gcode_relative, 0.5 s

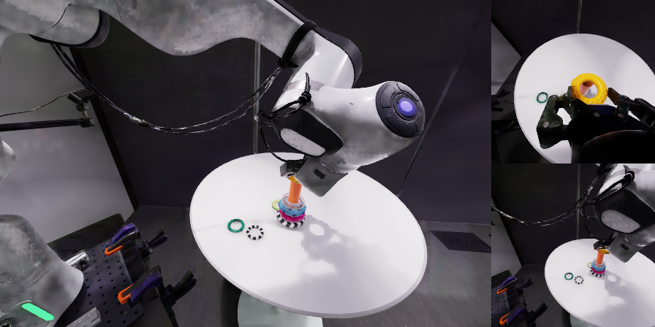R 624 -274 234, 47 55 -69, 77 -63 2, 87. Camera 196 -489 514, 60 64 -48, 73 -69 -1

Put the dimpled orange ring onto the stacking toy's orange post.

G91 G1 X15.8 Y13.7 Z-8.8 A0.0 B0.1 C-0.1 S46.2
